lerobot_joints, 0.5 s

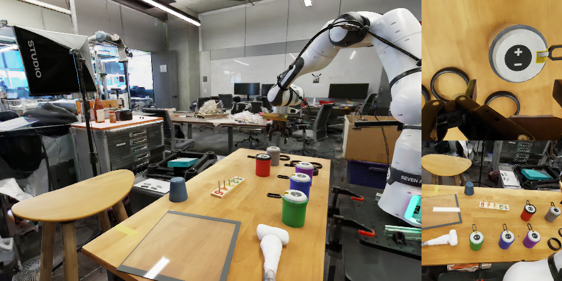R joints -33 27 -8 -111 7 139 57, 484 -404 128, 2 -1 -100, 98 -21 3, 82. Camera 251 832 426, 46 -86 -23, -88 -48 -1
{"j1.pos": -32.5, "j2.pos": 27.2, "j3.pos": -7.7, "j4.pos": -110.9, "j5.pos": 6.5, "j6.pos": 139.4, "j7.pos": 57.5, "grip.pos": 100}

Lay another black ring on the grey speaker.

{"j1.pos": -38.9, "j2.pos": 36.6, "j3.pos": -5.9, "j4.pos": -98.3, "j5.pos": 5.7, "j6.pos": 135.0, "j7.pos": 41.6, "grip.pos": 100}
